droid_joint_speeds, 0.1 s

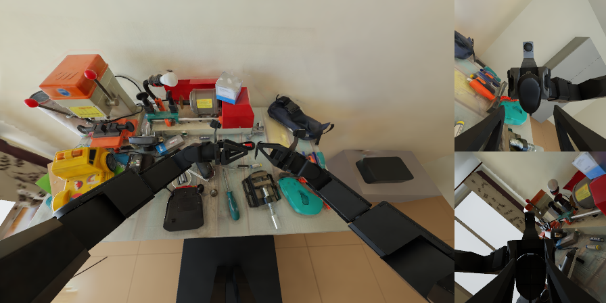R joints -6 32 35 -83 -89 50 18, 462 -89 193, 36 90 23, 65 -7 -75, 33. L joints 22 -23 -52 75 89 -49 -30, 455 -34 182, 0 -99 11, -67 8 73, 56. Torso joints 20. Base. Camera 216 25 594, 49 -1 -87, 0 -100 1

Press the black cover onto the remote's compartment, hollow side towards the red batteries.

[-0.04, 0.00, -0.01, 0.01, 0.00, 0.00, 0.00, 0.72, -0.02, 0.01, 0.00, 0.00, 0.00, 0.00, 0.00, 0.44, 0.000, 0.000, 0.000, 0.00]
